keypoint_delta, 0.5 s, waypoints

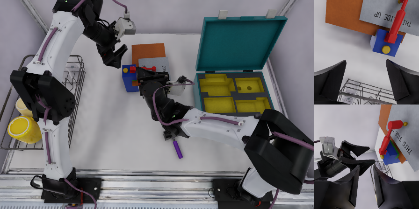R -58 529 374, -18 20 96, 3 98 -20, 29. L -161 564 475, 49 85 17, 34 -1 -94, 86. Camera 728, 0 90 43, 100 0 0

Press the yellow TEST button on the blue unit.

R501502501501504500501496502 L512491475484499561521493458
